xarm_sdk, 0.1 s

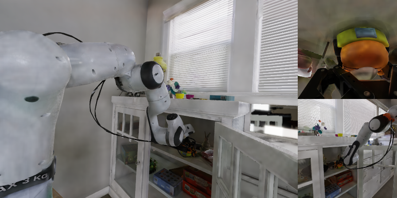R 831 -124 37, 68 -13 -72, 19 98 0, 72. Camera -65 -345 373, 84 55 0, 54 -84 6
arm.set_servo_cartesian([830.6, -124.2, 36.9, -179.9, 43.8, 169.2])
arm.set_gripper_position(689)

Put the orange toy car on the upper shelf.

arm.set_servo_cartesian([829.6, -123.5, 38.4, -179.7, 44.0, 169.3])
arm.set_gripper_position(297)
